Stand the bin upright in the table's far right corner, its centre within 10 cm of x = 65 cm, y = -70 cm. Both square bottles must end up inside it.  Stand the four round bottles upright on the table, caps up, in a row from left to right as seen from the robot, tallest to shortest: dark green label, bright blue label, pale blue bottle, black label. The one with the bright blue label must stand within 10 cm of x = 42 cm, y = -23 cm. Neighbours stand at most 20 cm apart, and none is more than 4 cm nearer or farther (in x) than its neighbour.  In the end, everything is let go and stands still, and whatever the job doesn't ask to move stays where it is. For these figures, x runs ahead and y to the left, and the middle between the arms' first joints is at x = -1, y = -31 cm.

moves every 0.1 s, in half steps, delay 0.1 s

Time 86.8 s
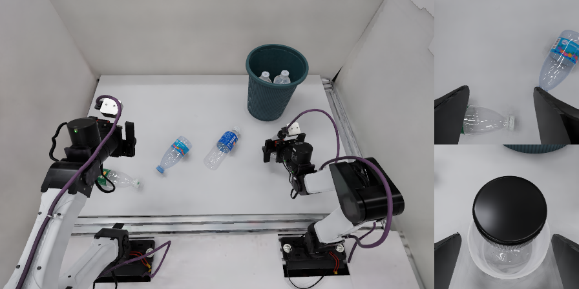C559 R558702374478535591597503522093 L429654351507551586599507488066

R508440472511500502500
R516420444507500500500
R521422421
R529432415500490500500
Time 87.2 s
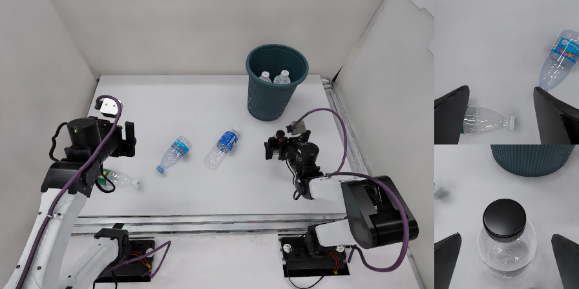C559 R558685371478521595597502522093 L429654351507551586599507488066

R536450414498480499500
R534470429500470493500
R516476444501460487500
R485468486498458480500
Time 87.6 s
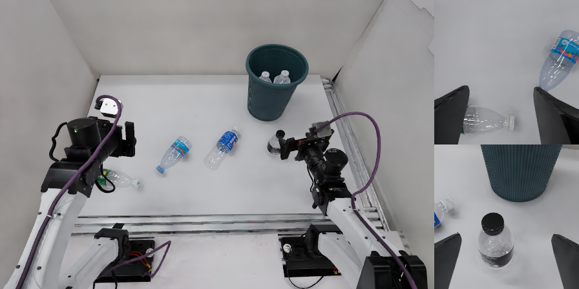C559 R567668362473508596596499527093 L429654351507551586599507488066

R468444525497462475500
R450422566496472472500
R443422585493482470500
R439454575484492469500
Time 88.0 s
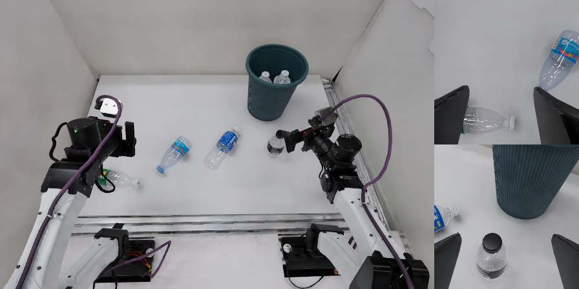C559 R563657368461510592591490540093 L429654351507551586599507488066

R450476566481502467500
R461488556479508466500
R481506535481510474500
R483504534478510470500
